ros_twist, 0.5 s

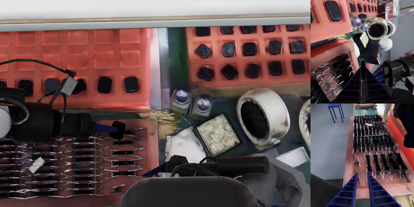R 151 32 80, 3 85 -52, 100 -3 -1, 24. L 276 106 117, 4 -85 -53, -15 -53 84, 9. Camera 142 9 1062, 20 0 -98, -2 -100 0

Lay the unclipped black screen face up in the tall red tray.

right_twist: {linear: {x: 0.109, y: 0.009, z: 0.048}, angular: {x: 0.13, y: -0.01, z: -0.19}}
right_gripper: {position: 0.024}
left_twist: {linear: {x: 0.000, y: 0.000, z: 0.000}, angular: {x: 0.00, y: 0.00, z: 0.00}}
left_gripper: {position: 0.000}
